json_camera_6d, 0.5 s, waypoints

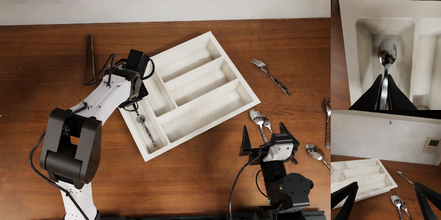R 263 50 733, -7 -89 44, 99 -11 -6, 94. L -119 -45 926, -11 11 99, 89 -44 15, 10. Camera 894, 0 -37 -93
{"right": {"position": [0.263, 0.050, 0.733], "rotation": [-0.105, -0.433, -0.895, 0.992, -0.108, -0.065], "gripper": 0.094}, "left": {"position": [-0.119, -0.045, 0.926], "rotation": [-0.451, -0.891, 0.052, 0.885, -0.440, 0.152], "gripper": 0.010}}

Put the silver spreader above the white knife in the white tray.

{"right": {"position": [0.263, 0.050, 0.733], "rotation": [-0.105, -0.432, -0.896, 0.992, -0.107, -0.065], "gripper": 0.094}, "left": {"position": [-0.123, -0.042, 0.945], "rotation": [-0.452, -0.891, 0.043, 0.883, -0.440, 0.166], "gripper": 0.000}}
